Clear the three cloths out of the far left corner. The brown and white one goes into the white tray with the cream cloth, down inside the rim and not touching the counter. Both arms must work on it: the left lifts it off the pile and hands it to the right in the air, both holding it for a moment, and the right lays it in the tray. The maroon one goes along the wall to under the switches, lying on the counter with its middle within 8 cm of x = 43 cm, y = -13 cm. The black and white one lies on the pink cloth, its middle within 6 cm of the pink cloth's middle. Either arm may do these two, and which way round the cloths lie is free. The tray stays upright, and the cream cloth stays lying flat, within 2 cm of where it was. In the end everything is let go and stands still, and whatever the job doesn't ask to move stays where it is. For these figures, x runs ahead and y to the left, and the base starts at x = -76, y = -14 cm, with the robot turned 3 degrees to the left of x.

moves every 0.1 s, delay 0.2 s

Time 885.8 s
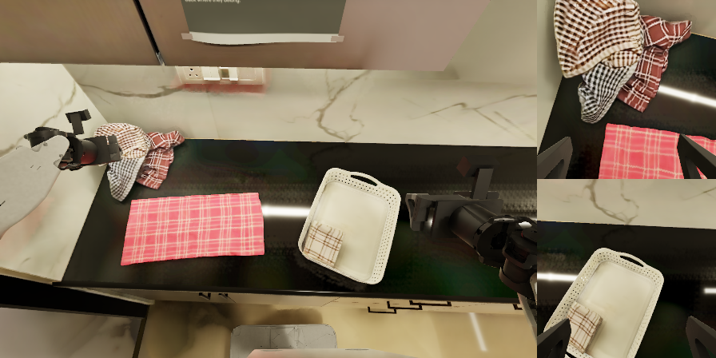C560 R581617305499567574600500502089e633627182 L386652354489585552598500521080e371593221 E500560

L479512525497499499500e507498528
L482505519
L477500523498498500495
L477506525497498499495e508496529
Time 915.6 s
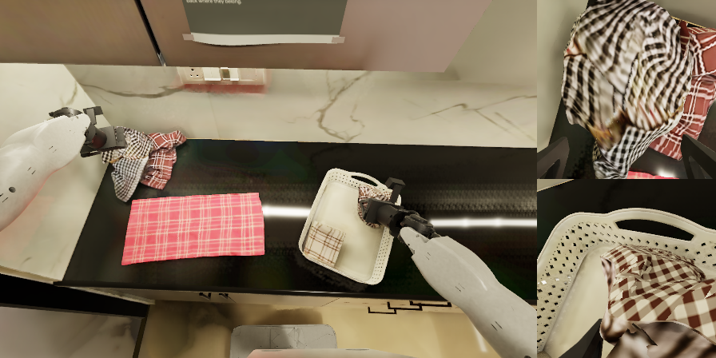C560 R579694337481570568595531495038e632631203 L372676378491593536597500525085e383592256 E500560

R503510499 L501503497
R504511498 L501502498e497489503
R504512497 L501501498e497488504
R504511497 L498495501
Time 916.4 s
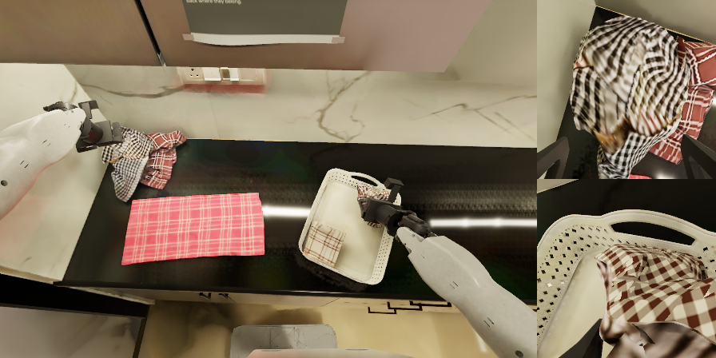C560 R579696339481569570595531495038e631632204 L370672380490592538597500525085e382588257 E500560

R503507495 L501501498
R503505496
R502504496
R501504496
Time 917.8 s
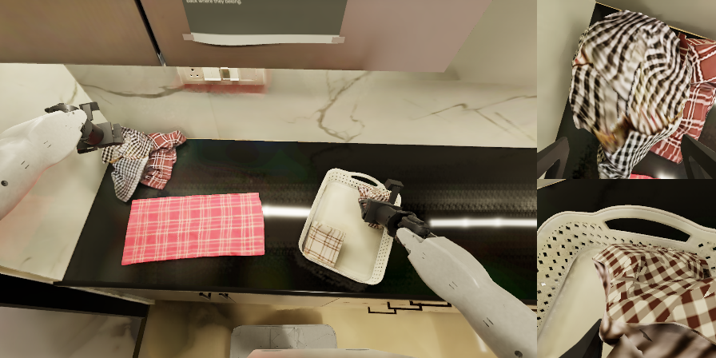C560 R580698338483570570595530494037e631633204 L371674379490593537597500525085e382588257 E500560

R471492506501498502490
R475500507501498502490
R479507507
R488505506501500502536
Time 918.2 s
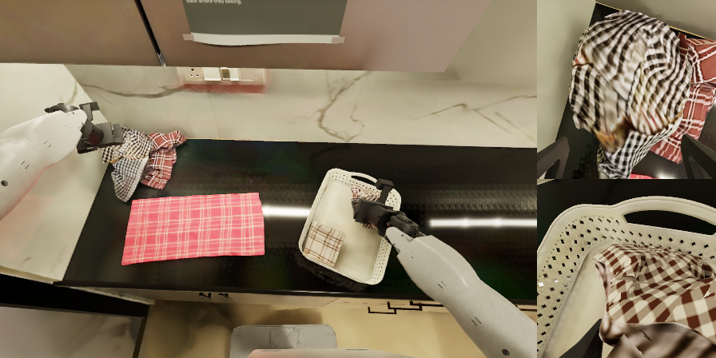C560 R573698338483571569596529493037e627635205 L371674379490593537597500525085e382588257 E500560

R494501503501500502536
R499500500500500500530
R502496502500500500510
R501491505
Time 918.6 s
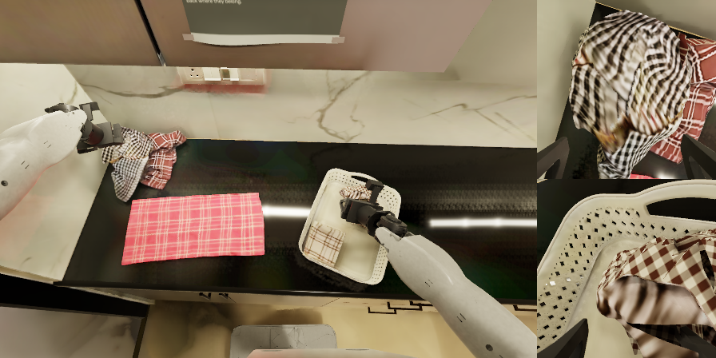C560 R567701339482571568595530494066e623637207 L371674379490593537597500525085e382588257 E500560

R500490506
R499492505
R501478492
R504464480
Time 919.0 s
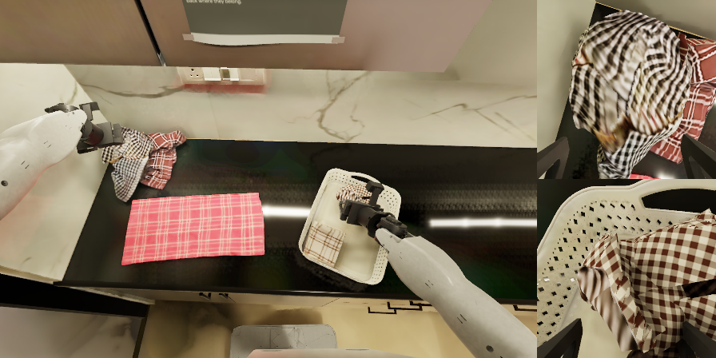C560 R568702338482571568595530494071e624637206 L371674379490593537597500525085e382588257 E500560

R507456473e516486470
R507461469e515486468
R503461465
R497458464
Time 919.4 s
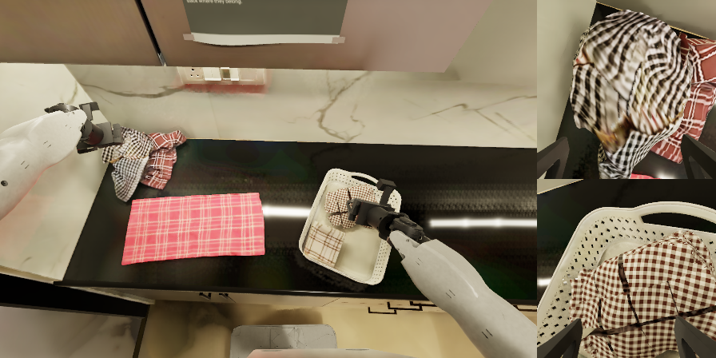C560 R571688333483570569595530494071e629633199 L371674379490593537597500525085e382588257 E500560

R497456463
R499453465
R497453463
R496454463e505483467
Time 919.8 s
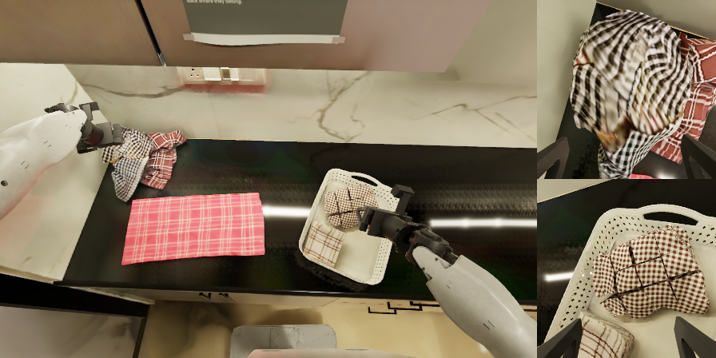C560 R572672319482571568595530493071e635627188 L371674379490593537597500525085e382588257 E500560

R497473476e499491477
R497492490
R497501497
R500498501
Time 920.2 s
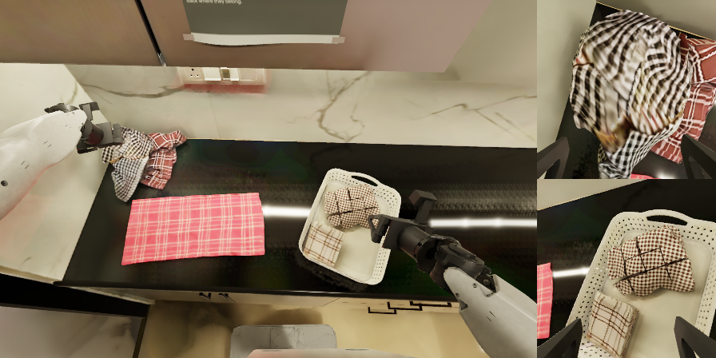C560 R571657308482571568595530494071e638622178 L371674379490593537597500525085e382588257 E500560

R501497501
R500497501
R500497501
R500498501
R500498500
R500498500
hold
R500498500
R500498500
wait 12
L503509500
L506520500500499500500
L505518500
L510521500
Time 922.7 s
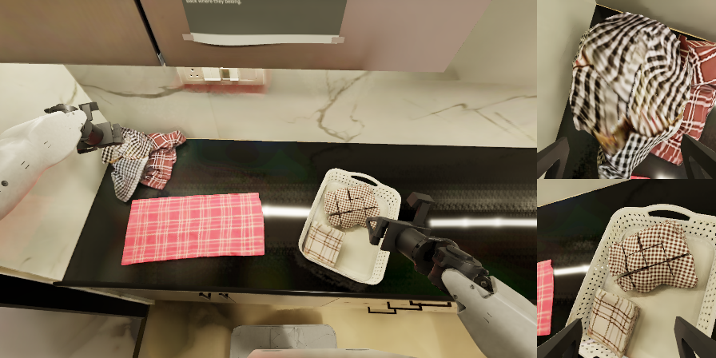C560 R571658307482571568595530494071e638622178 L370675380490592538596500526085e382588258 E500560

L508519501499500499500
L507517502
L505513502
L503512500
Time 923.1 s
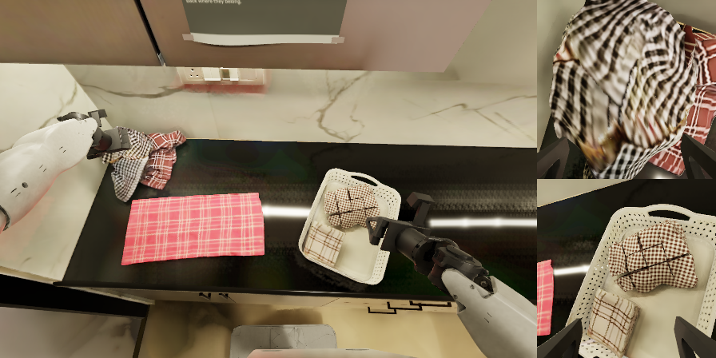C560 R571658307482571568595530494071e638622178 L373683380490593537596499527085e386592260 E500560

L501511500e505498506
L500511500e504497507
L500508502
L501505505
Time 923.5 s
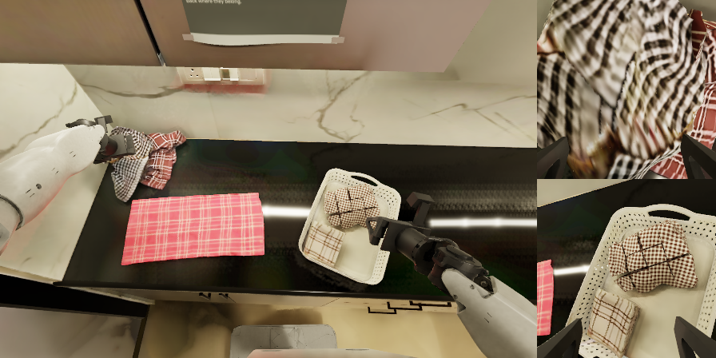C560 R571658307482571568595530494071e638622178 L373690379490593535596500527085e388594262 E500560

L502503504
L502502501
L501503500500499500478
L500503501500499500478
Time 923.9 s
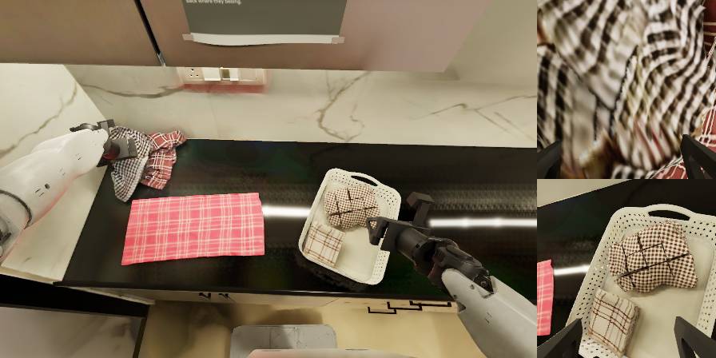C560 R571658307482571568595530494071e638622178 L373693380490593536596500527085e390595264 E500560

L501501502500500500488
L503499501
L502499501
hold
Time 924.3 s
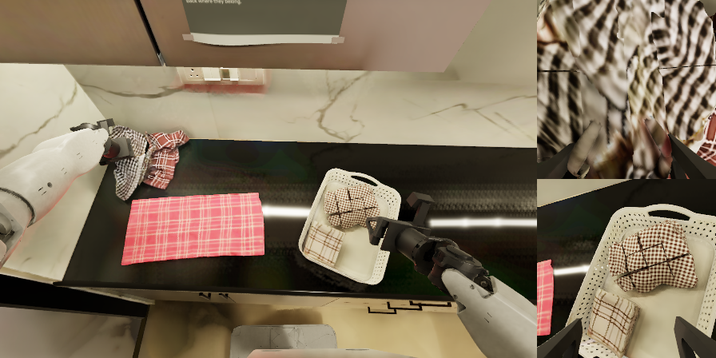C560 R571658307482571568595530494071e638622178 L373693381489593536596500528063e391595265 E500560

L501505502
L501508503
L502508503
L503510500
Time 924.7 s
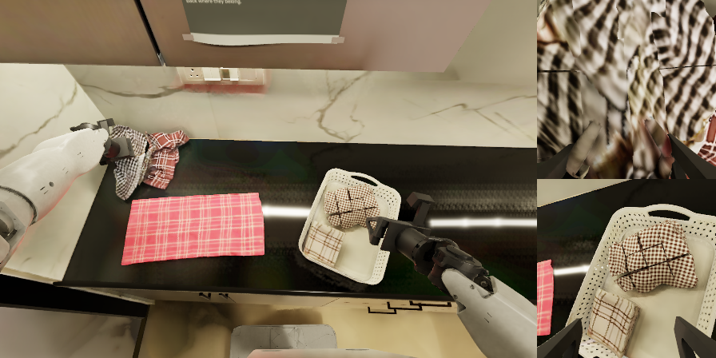C560 R571658307482571568595530494071e638622178 L372694382490592537596499528063e392595265 E500560

L503511499
L503512497
L504513496498501500460
L504514494498501500460
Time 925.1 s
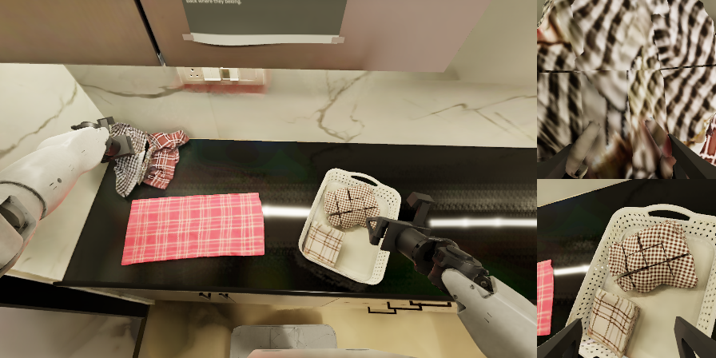C560 R571658307482571568595530494071e638622178 L371694384490592538596499528063e395596268 E500560

L503513491497501501460
L503512489497501500469
L503511489497500500469
L502511489497500501469
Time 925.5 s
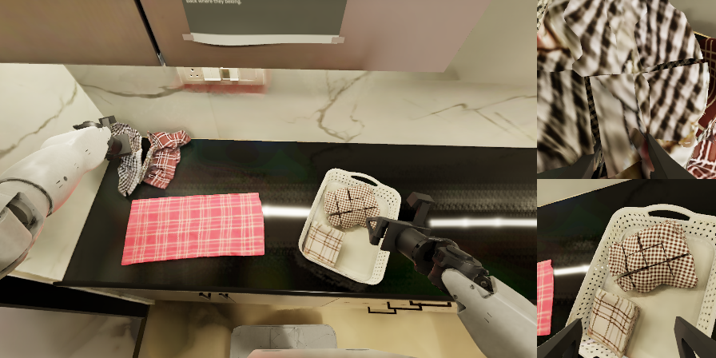C560 R571658307482571568595530494071e638622178 L372695386490591540596498528032e397597270 E500560

L502511489497500500490
L501513490497500500490
L502515491497501500490
L502516491497501500490
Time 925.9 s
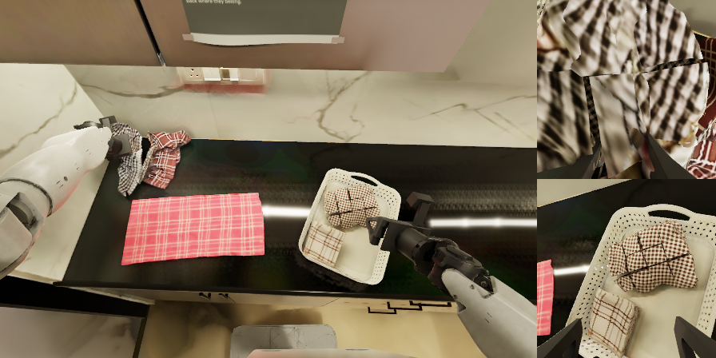C560 R571658307482571568595530494071e638622178 L372695386490591540596499528032e397597270 E500560

L500500500500500500490
L500500500
L499502497
L499503497
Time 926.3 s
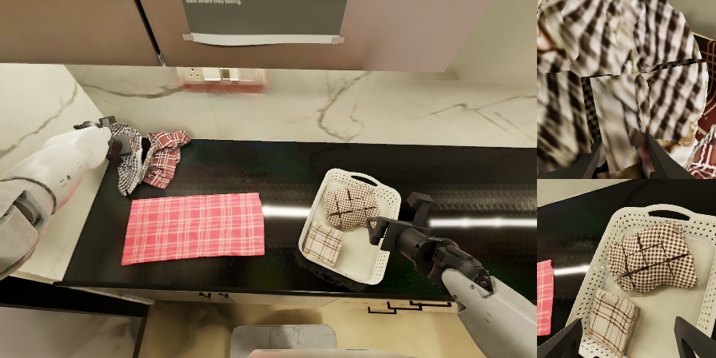C560 R571658307482571568595530494071e638622178 L372696387490591540596498528032e399597271 E500560

L500503497
L500502497
L500503497
L500502497
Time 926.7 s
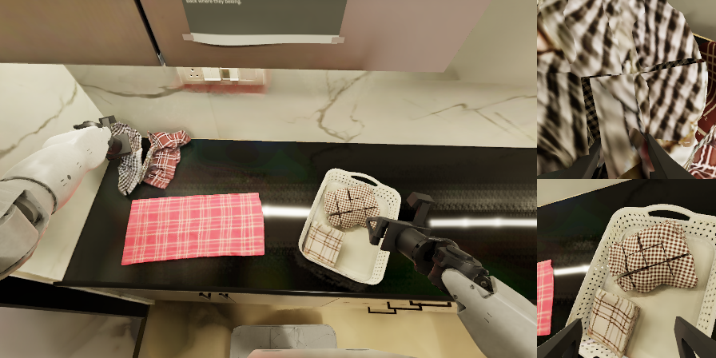C560 R571658307482571568595530494071e638622178 L372696387490591540596498528032e398597271 E500560

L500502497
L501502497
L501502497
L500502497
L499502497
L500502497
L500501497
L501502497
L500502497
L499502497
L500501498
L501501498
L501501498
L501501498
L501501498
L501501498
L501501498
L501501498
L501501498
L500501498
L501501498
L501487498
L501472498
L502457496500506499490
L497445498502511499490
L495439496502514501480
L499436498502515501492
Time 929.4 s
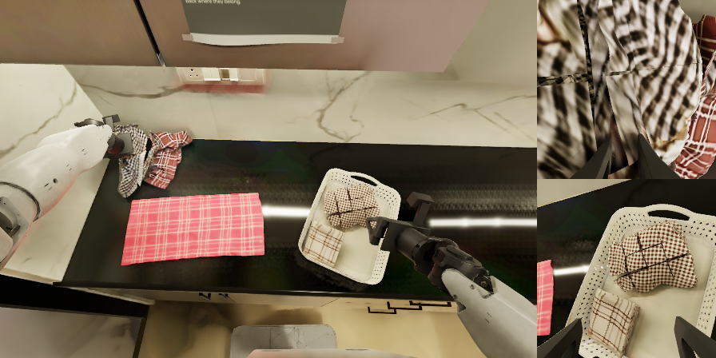C560 R571658307482571568595530494071e638622178 L377690383494592538598498521015e391593266 E500560

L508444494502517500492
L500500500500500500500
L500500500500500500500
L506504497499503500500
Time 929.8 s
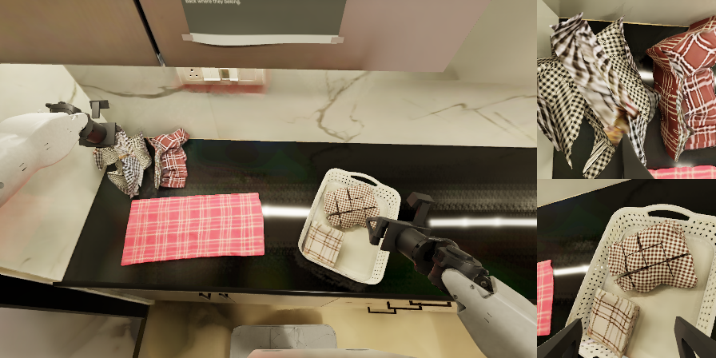C560 R571658307481571568595530494071e638622178 L376671381500592540600499502000e380583258 E500560

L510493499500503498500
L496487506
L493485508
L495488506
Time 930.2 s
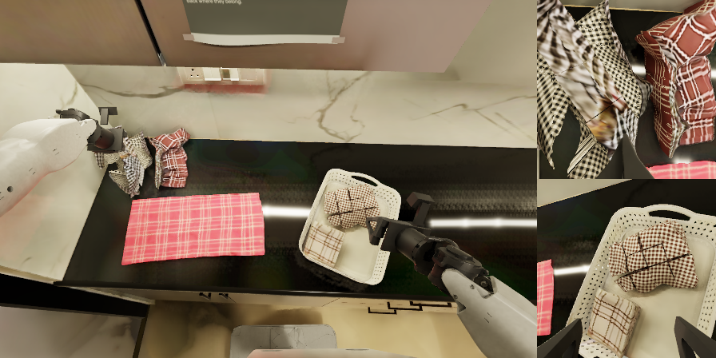C560 R571658307482571568595530494071e638622178 L381677378502593537600498499000e380584258 E500560

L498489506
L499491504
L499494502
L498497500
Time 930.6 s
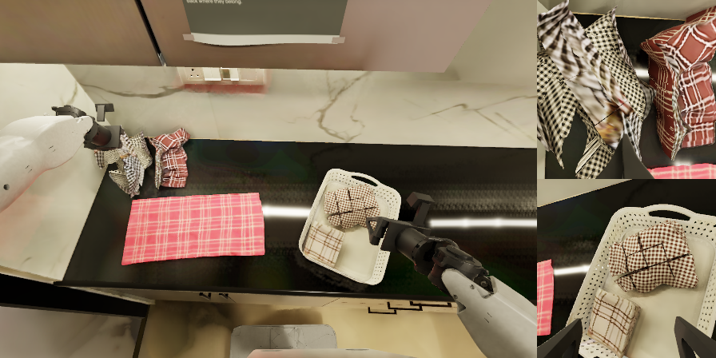C560 R571658307482571568595530494071e638622178 L379674379502592538600498500000e380583258 E500560

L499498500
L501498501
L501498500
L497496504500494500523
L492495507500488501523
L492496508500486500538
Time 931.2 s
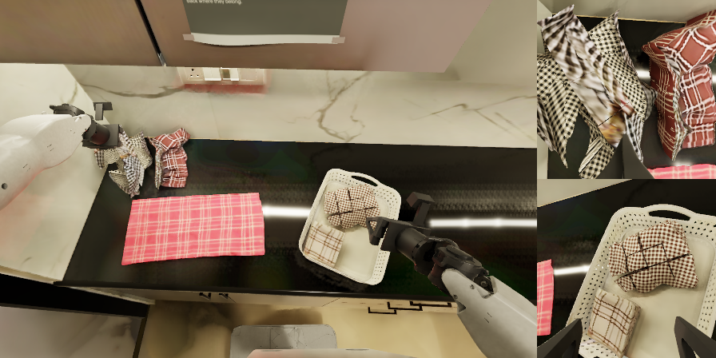C560 R571658307482571568595530494071e638622178 L378673380500592538600499502003e380583259 E500560

L495498506500487499525
L501501502500493499513
L499503501499494500525
L495501502499491501523e503496507
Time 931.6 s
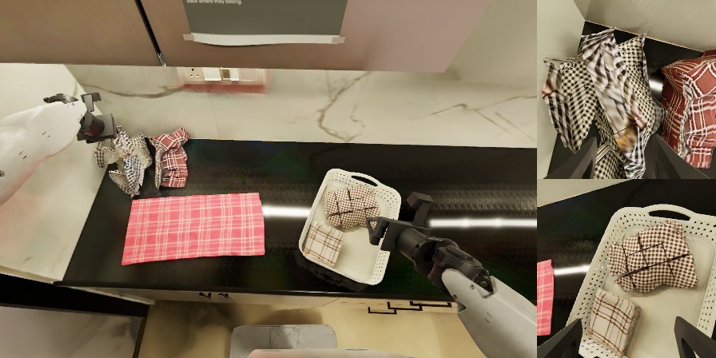C560 R571658307482571568595530494071e638622178 L374669384493592539598499521043e382584260 E500560

L496498505500491500513e504495508
L496495507501492500525
L496491511502491500524
L496494508501492500513
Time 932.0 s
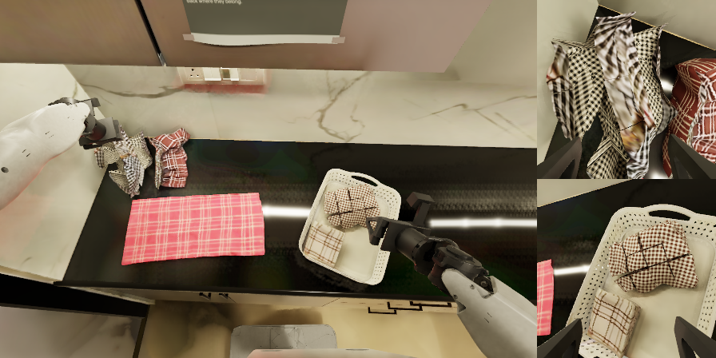C560 R571658307482571568595530494071e638622178 L371672383488593535595500532071e383584262 E500560

L498498504501494500500
L501499502
hold
hold
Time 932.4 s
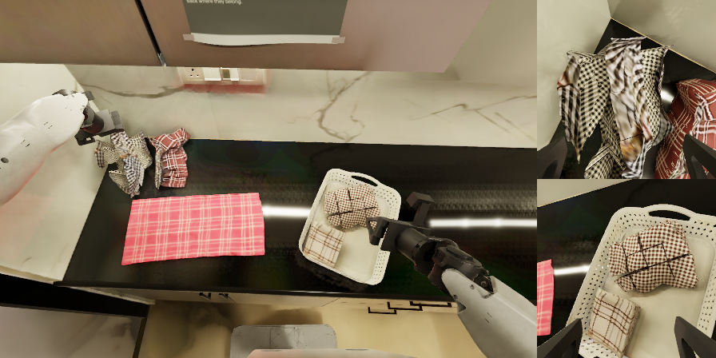C560 R571658307482571568595530494071e638622178 L370669386484592536591500541089e385585264 E500560

hold
hold
hold
hold
hold
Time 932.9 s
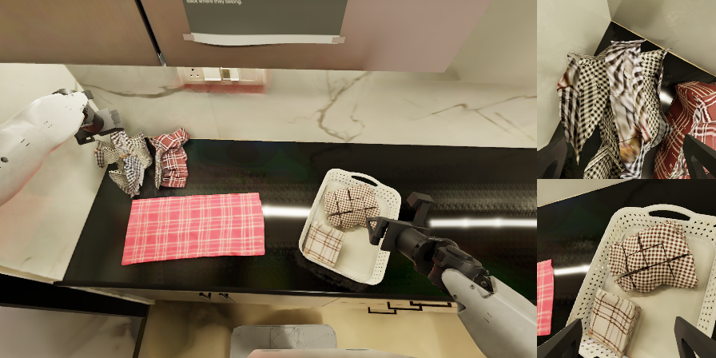C560 R571658307482571568595530494071e638622178 L370669386484592536591500542089e385585265 E500560

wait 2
L497513505498498502492
L493527509495495504492
L500522509496497503495
L507523511496498503491
L503527512496496503491
L495519507496496504495
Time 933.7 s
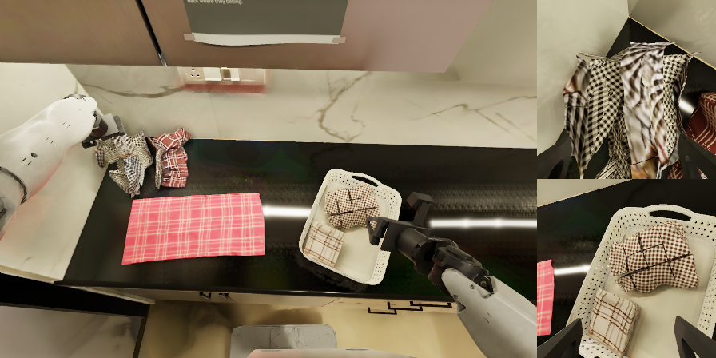C560 R571658307482571568595530494071e638622178 L367678388478593531588505547079e394589271 E500560

L503520508e539508525
L505521510
L501515507499499501500
L505513506
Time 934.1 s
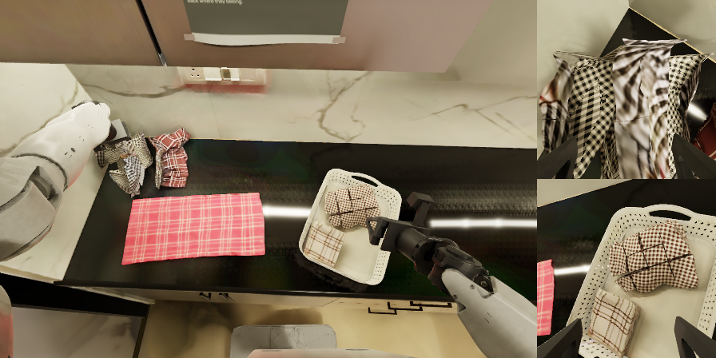C560 R571658307482571568595530494071e638622178 L365688390475593527586509550072e407594280 E500560

L507511507
L504513506
R498505499 L497514501
R500503500 L496512500
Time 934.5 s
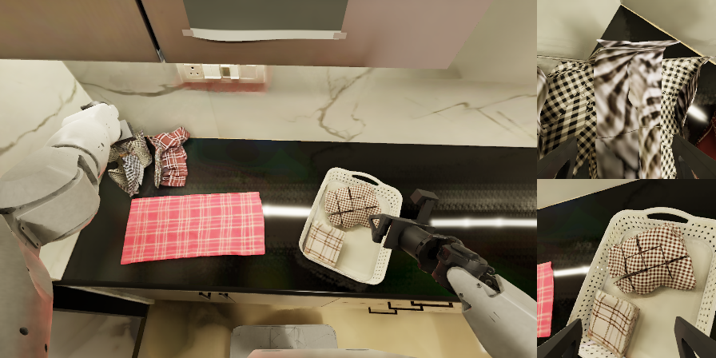C560 R571655309483571569595530492071e636622178 L368690397475593527587510548072e418596291 E500560

R500498501 L498511500
R501497501 L499511500e514511506
R500497500 L500509500
L506509503
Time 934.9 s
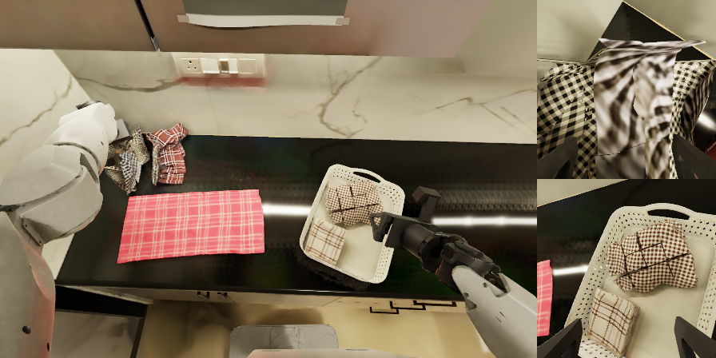C560 R574653309482571568595530494071e641623181 L366691393474593526585510551072e423596289 E500560

L505506502
L502503501
hold
hold
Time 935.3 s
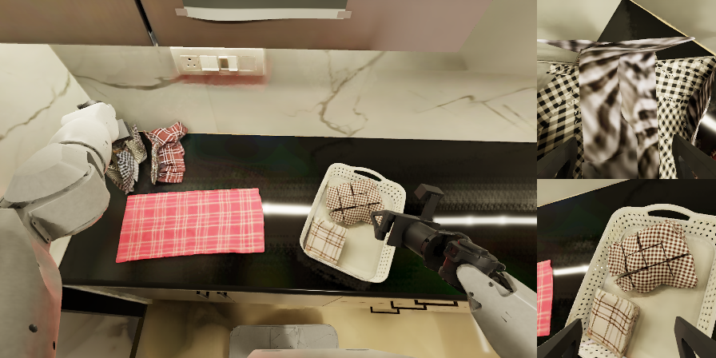C560 R571649312482571568595530494071e638621183 L365689398474593526586510550072e422595294 E500560

hold
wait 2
L499503500
L499505500
R500503500 L500507500
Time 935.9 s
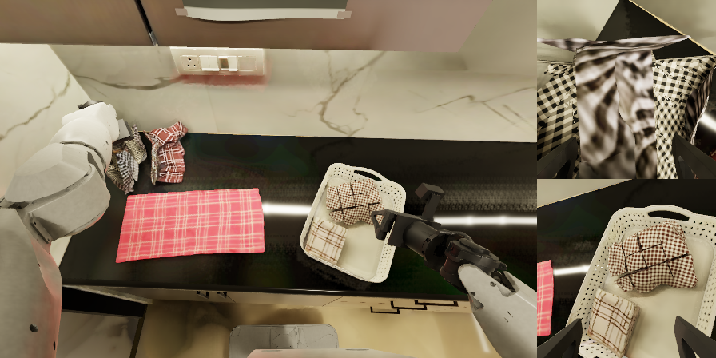C560 R571648311482571568595530494071e638622183 L366689398474593526586510550072e422595294 E500560

R500503500 L500508500
R500502500 L500507499500500500494
L499506499500500500494
L500504499500500500488
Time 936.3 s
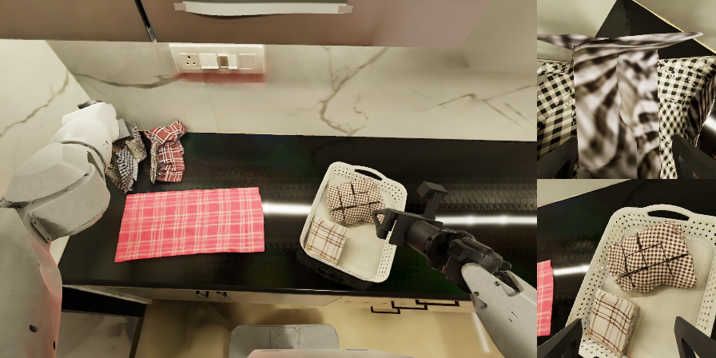C560 R571647312482571568595530494071e638622183 L366689398474593526586510550071e422595294 E500560

L500503500500500500488
L500502500500500500488
L499502500500500500488
L500500500500500500488
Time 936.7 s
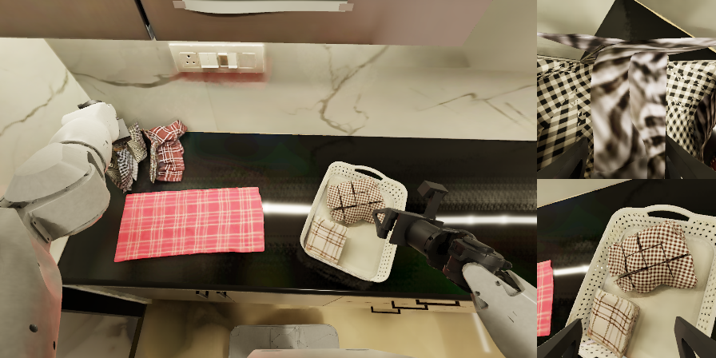C560 R570647310482571568595530494071e637622182 L365690396474593526586510550054e421596293 E500560

L500500500500500500488
L500501500500500500488
L500502499500500500488
L500502499500500500494
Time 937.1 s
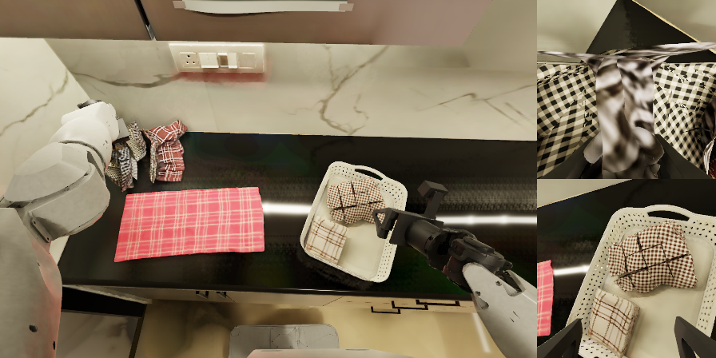C560 R570647310482571568595530494071e637622182 L365689397474593526586510550045e421596293 E500560

R500502500 L500502499500500500494
L500502499500500500494
L500501499500500500504
R500502500
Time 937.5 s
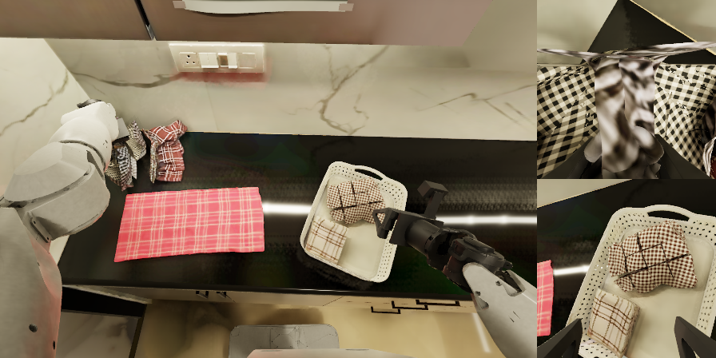C560 R570647310482571568595530494071e637622182 L365689397474593526586510550044e422595293 E500560

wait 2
L500493500
L501485499
L501479498
R500498501e498468495 L505476498e491470494
Re498469495 L513470501e425463464
R501498499e496473494 L512467499e394458451
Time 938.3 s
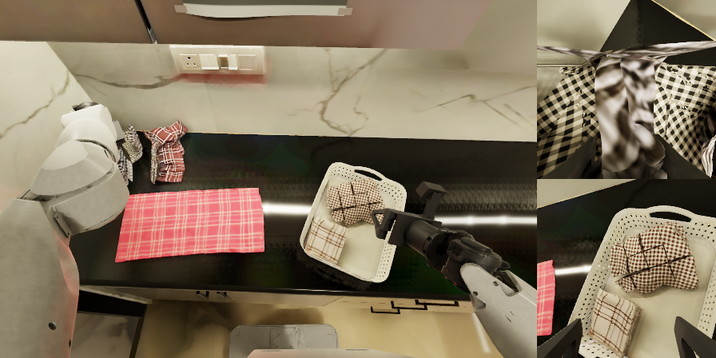C560 R570647312481571568595531494071e638621183 L363688395473593525586511550044e430596296 E500560

R502495500e496481495 L504465491e370456441
R499498499 L505465488e350454434
R499502499e501498500 L508472485e328450428
R500502499e503507501 L515476487e305448422
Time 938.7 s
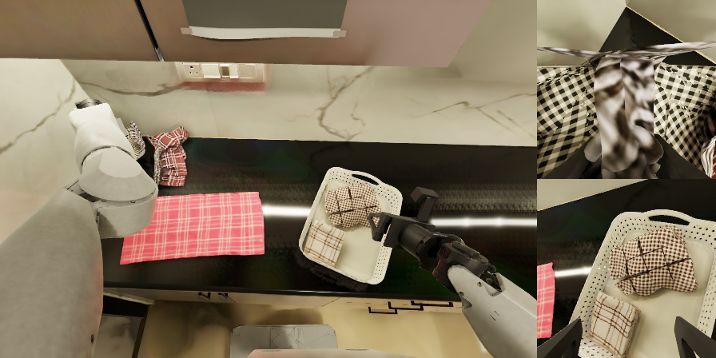C560 R571653309483570569595530493071e635621178 L366684394474593527586510549044e438601294 E500560

Re505516503 L511484492e295451424
R496506497e515519508 L504492497e284455426
R499508498e525519514 L500499499e277458426
R502505501e525521514 L499498499e276458427
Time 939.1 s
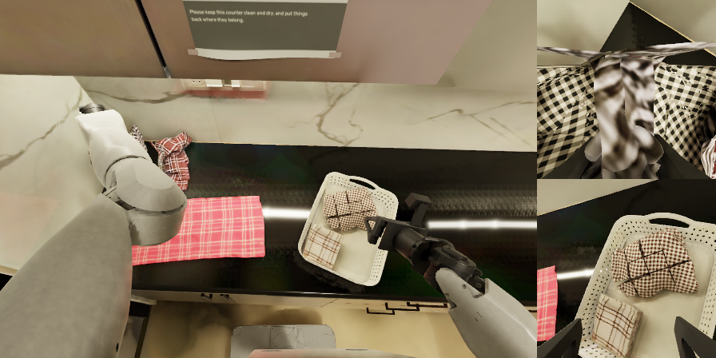C560 R571662311482570569595531493071e632627178 L370687390474593526586510549044e448609293 E500560

R501502501e524521514 L498498499e276459427
Re525521514 Le277459427
Re526520514 Le277459427
Re521523512 Le277459427
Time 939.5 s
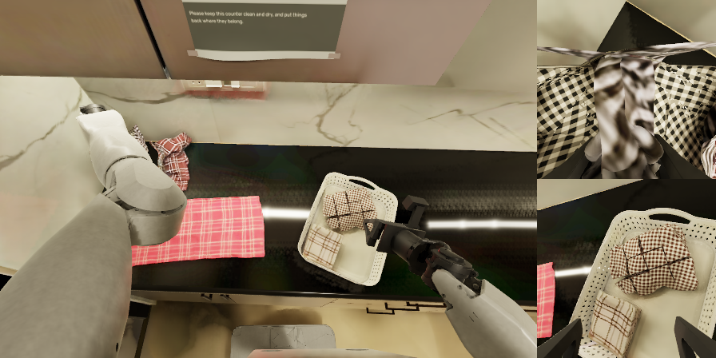C560 R571664311482570568595531494071e632626178 L370687390474593526586510549044e448609293 E500560

R502496503e513527509 Le277459427
R498498500e514527509 Le277459427
R498499499e515526509 Le277459427
Re515526509 L501498500e277459427
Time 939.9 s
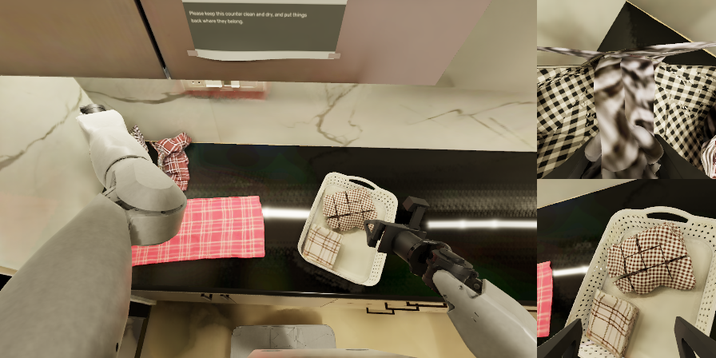C560 R571665311482571568595530494071e634625179 L370687389474593526586510549044e448609293 E500560

R500498500e515526509 L501498500e277459427
Re519524511 Le277459427
Re521523511 Le277459427
R505496503e512528508 Le277459427
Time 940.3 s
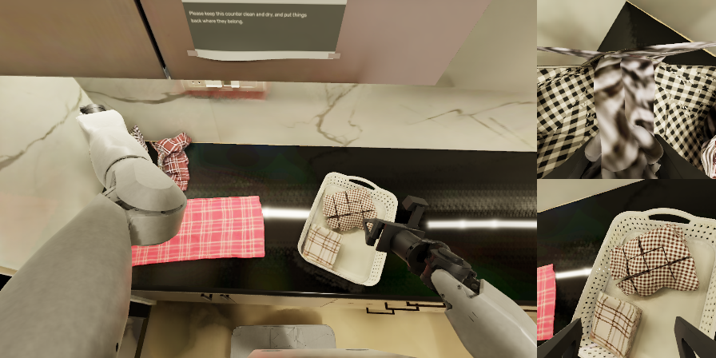C560 R570665310481571568595531494071e633626179 L370687389474593526586510549044e448609293 E500560

Re511529507 Le277459427
R497500498e512528508 Le277459427
Re513527508 Le277459427
Re513527508 Le277459427
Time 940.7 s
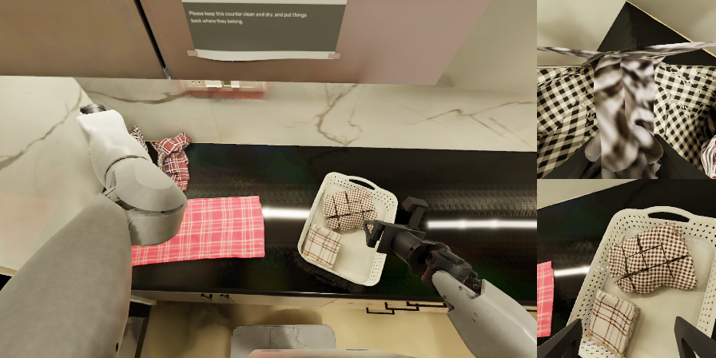C560 R571665311482571568595530494071e635625179 L370687389474593526586510549044e448609293 E500560

Re513527508 Le277459427
R500498500e512528508 Le277459427
Re512528508 Le277459427
R500498500e512528508 Le277459427
Re512528508 Le277459427
R500498500 L500499500e499498500
L499499501e497497500
L498500502499501500500e493495501
R500498500 L496501504e488494501
R500498500 L494502504499502500500e485493501
L494501506499503501500e482491501
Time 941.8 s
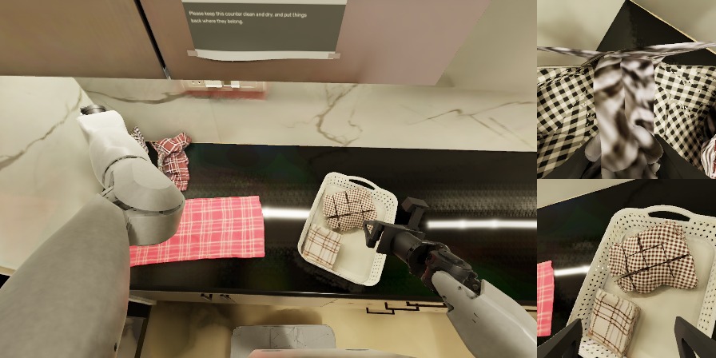C560 R571665311482571568595530494071e635625179 L370689389474593525587511549044e446609292 E500560

L492500507499503501500e480489502
L493501507499503501500e477488501
L493501506499504500500e474487500
L493501505499504500500e472486499
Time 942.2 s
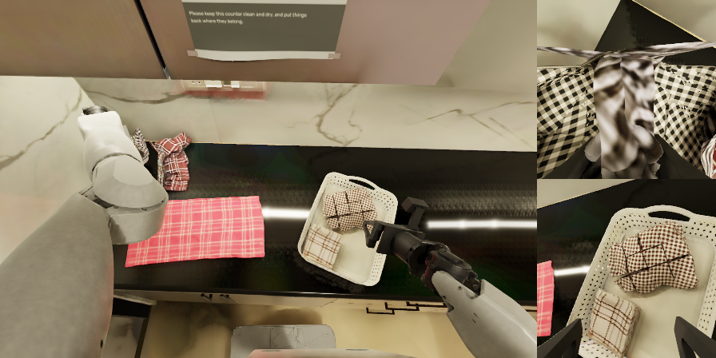C560 R571665311482571568595530494071e635625179 L369692391475594524588512545044e439606293 E500560

L493501504499504501500e470484499
R500498500 L493500503499504501500e469483498
L496500502499505500500e466481496
L497498500499505500500e465480495
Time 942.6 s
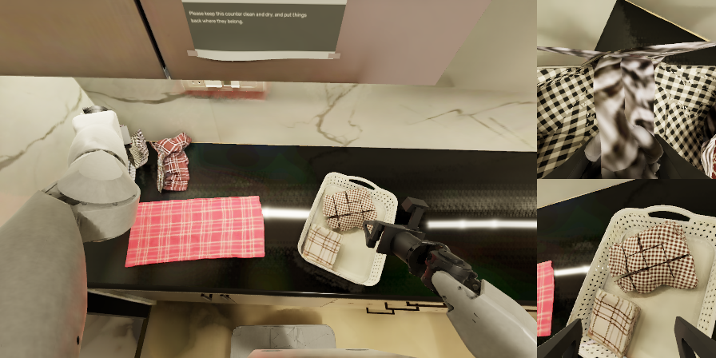C560 R571665311482571568595530494071e635625179 L368694392476594523591514540044e429602292 E500560

L497496499499504500500e465479493
L499495497500504499500e466480492
L499494495500505500500e464478490
L507494493500506498500e464477488
